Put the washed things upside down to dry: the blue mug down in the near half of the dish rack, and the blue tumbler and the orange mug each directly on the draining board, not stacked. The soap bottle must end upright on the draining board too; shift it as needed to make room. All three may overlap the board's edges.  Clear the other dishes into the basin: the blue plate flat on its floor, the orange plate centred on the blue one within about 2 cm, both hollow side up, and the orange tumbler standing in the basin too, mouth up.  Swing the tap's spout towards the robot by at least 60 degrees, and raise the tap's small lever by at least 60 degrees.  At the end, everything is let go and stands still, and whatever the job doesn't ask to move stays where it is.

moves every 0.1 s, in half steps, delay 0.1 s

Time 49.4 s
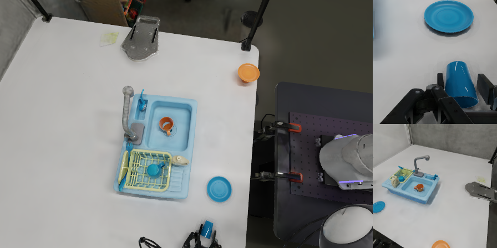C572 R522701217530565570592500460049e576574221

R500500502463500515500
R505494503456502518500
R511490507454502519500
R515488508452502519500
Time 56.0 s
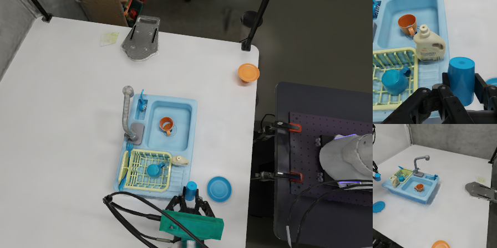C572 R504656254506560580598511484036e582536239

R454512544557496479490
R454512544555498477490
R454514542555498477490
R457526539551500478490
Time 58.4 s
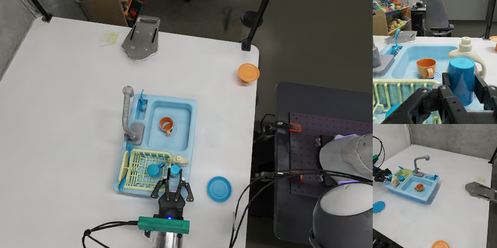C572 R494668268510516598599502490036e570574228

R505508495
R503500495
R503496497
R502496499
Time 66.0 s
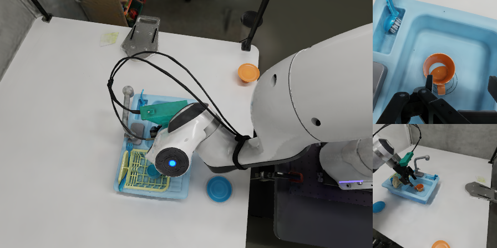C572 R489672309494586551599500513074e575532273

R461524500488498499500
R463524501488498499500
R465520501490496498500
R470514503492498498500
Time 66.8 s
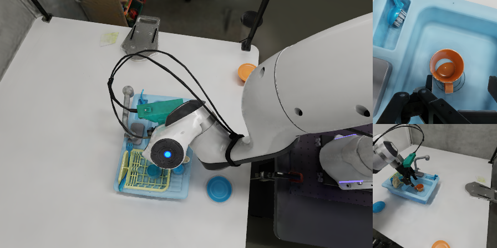C572 R486675309493588546599500514074e573534276

R479508503
R486506505
R493504502
hold
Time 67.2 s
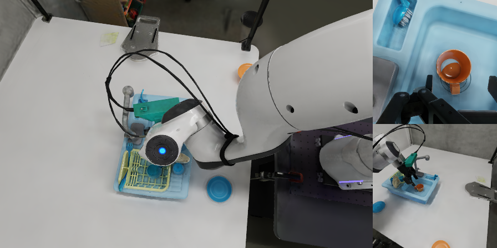C572 R483676309493589545599500514074e572536277

hold
R502496499
R504496499
R504496501
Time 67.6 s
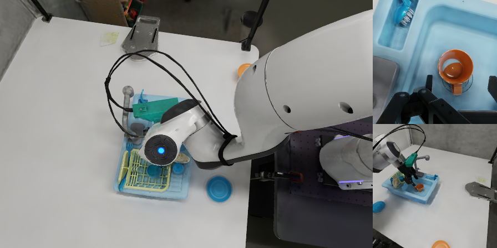C572 R483676309493589545599500514074e571537277

R504496501
R504496501
R504496501
R504496501
R504496501
R502514509500498500500
R498532516500494500500
R496546524500494500500
R493556527500494500500
R487556528501494502500
R482546524501494502500
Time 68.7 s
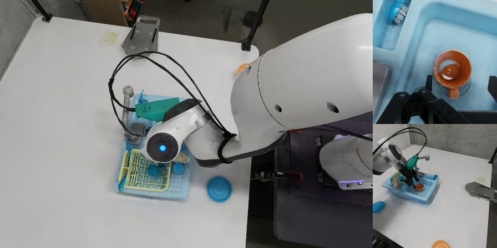C572 R485681311495590544599499515074e569539278

R480540522503494503500
R479532519503494505500
R479530517503494505500
R481528518503494505500
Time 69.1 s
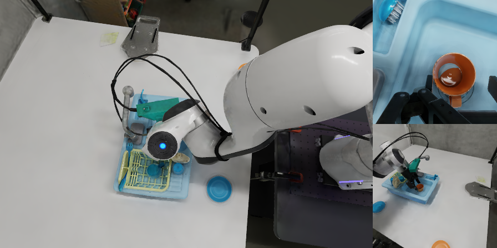C572 R484685313495590544599498515074e567542278

R483528518501494504500
R483528518501494504500
R483524516501494504500
R484520513503494505500
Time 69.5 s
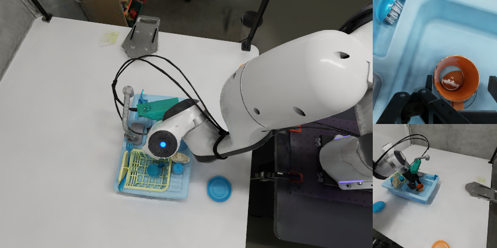C572 R484688315495590544599498515074e566544279

R485514511503494505500
R485512509503496505500
R486510507501496504500
R486510507501496504500
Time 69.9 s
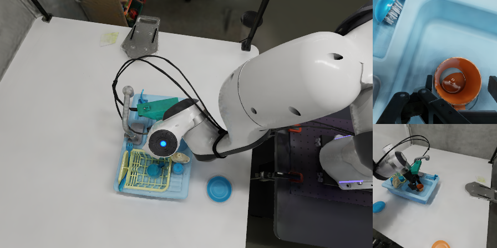C572 R483688315494589544599499517074e566545279

R488510505
R493508504
R495504503
hold
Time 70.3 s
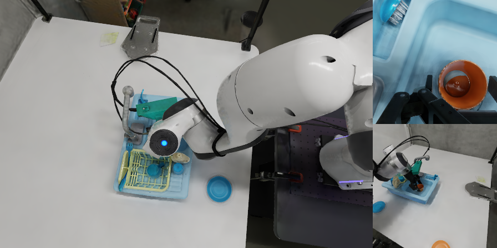C572 R482690316492589544598500518074e565546279

hold
hold
hold
hold
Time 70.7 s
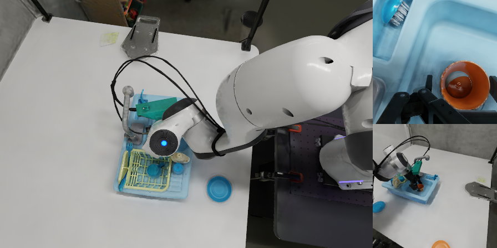C572 R482690316492589545598500518074e565547279

hold
R502498499500500500460
R502498499500500500460
R502498499500500500460
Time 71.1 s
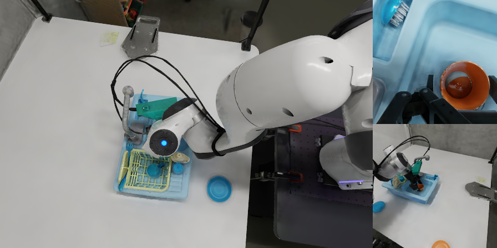C572 R482690316492589545598500517061e565547279

R502498499500500500460
R502500499500500500460
R502500499500500500460
R504500499500500500460
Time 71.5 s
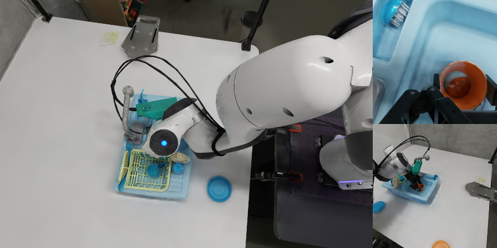C572 R482690316492589545598500517058e565546279

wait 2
R504500499
R504500499
R504480499
R504460499
R506430500500500498490
R510404501499500496490
R532380510498502485490
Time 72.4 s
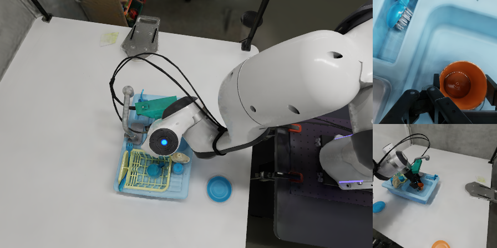C572 R480682316490589545598502517058e568541280

R556366516494504474490
R591372500485506469490
R618384480477506467490
R629414456475504477490
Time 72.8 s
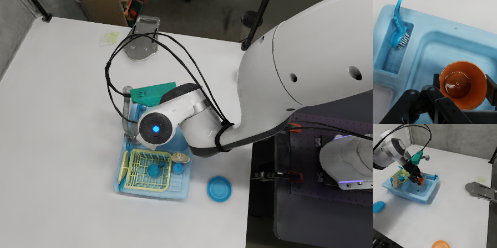C572 R489666318501591541599493513058e577530282

R624440441473500485490
R618458431473500491490
R593470443479498495490
R581476440478498499490
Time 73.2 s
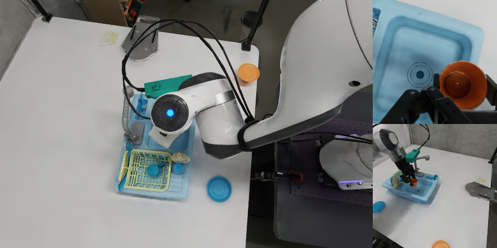C572 R503661310505595532599491513058e588520284

R578478437475498502490
R580480429472498505490
R566480444478498505490
R565480440478498505490
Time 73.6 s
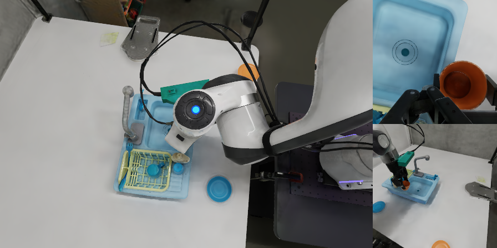C572 R512660303503597523599494513058e594516283

R562484433476498504490
R563488421472498505490
R551488438476496504490
R545492435476496504490
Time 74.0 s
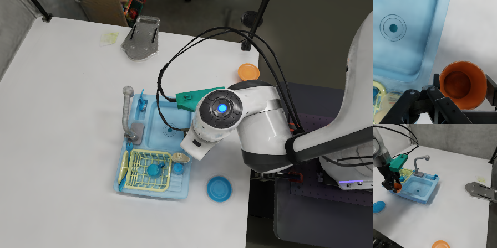C572 R520660293501599512599497512058e600512282

R540498430474498504490
R539504417470498503490
R529502433477498502490
R523508432477496502490
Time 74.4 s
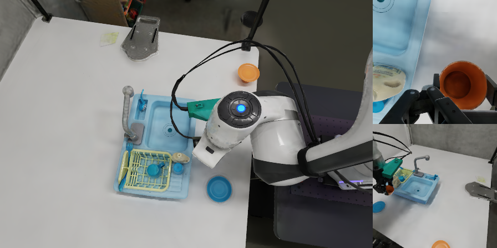C572 R527662282501600499599500511058e603511281

R516512428475496502490
R513518417471498501490
R507516432475498502490
R500526428475498500490
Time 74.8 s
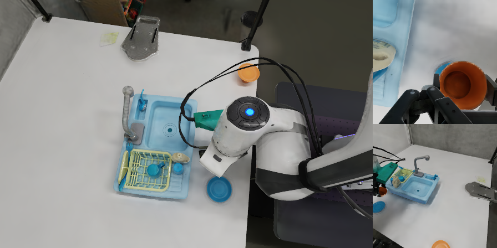C572 R530665270500599487599501510058e602511282

R497534423473496499490
R493540412469498498490
R490534425473498499490
R485534422471498499490
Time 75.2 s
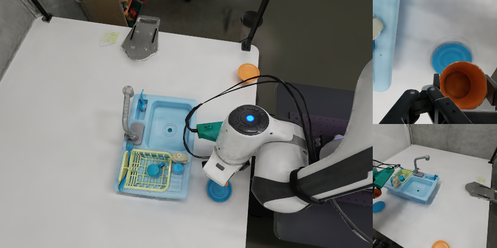C572 R533670260502597477600500509058e597514284

R480536417469498500490
R477538403465498499490
R475532417471498501490
R474534415469498500490
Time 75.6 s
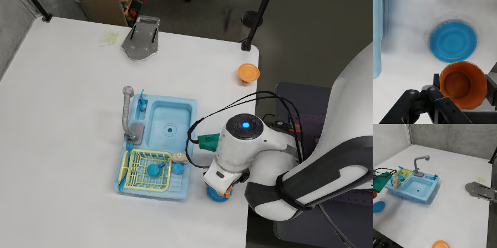C572 R534675251503594467600500509058e592518289

R473536409467500500490
R476538399463500499490
R474530413469500500490
R475532411467502500490
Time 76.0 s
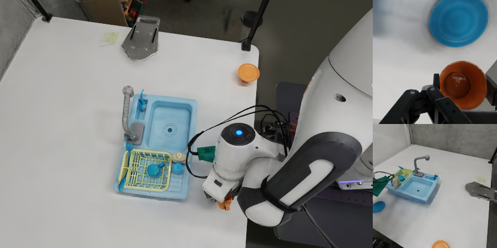C572 R534681239505589455600499509058e584527296

R474534407467502500490
R474536397463502501490
R474530413469502500490
R472532413467502500490
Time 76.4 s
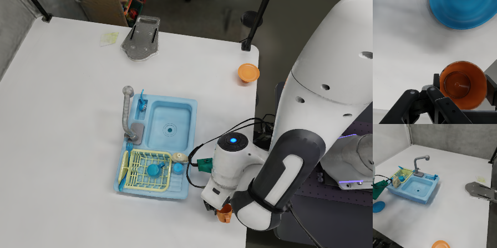C572 R535686228507583445600498509058e577538303

R472532415469502500490
R472530417469502500490
R474528423471502501490
R473520444479502503490
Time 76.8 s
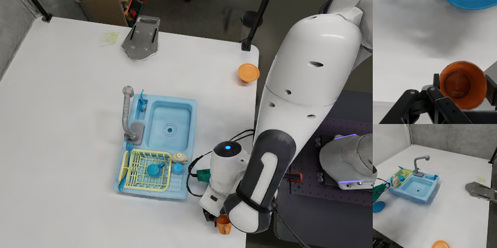C572 R535691219508577437600496509058e572548307

R473520460483502504490
R474520473486502505490
R475520477488500505490
R476520482490500506490
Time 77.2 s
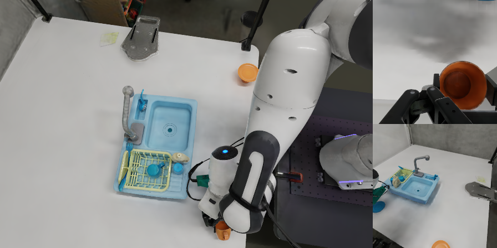C572 R534694216507574434600497507058e570555310

R477520484491500504490
R479522486493498504490
R480524489493498504490
R482524489495498505490
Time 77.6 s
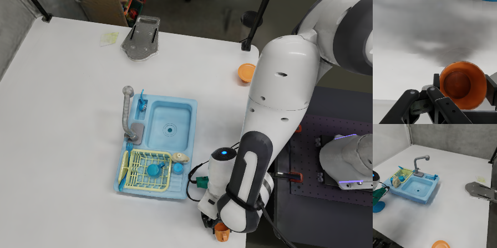C572 R534696215507573432600497507058e569559311

R484520492495498505490
R484516492495496505490
R483510494495496503490
R483508494497496503490
